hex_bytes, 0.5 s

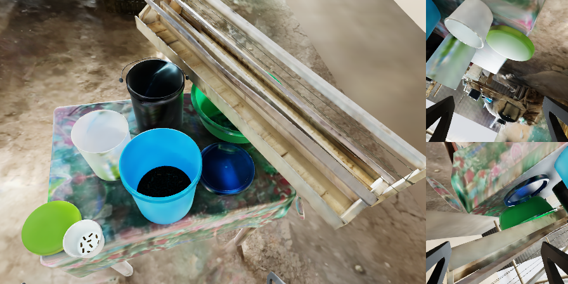R 211 556 42, -6 63 78, -87 -41 27, 89. L -306 551 14, -4 62 78, -82 43 -38, 89. Base. Camera 711, 9 83 56, 99 -11 0

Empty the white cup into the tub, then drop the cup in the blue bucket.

80080080080080080002F80080080080080080002491988D77A
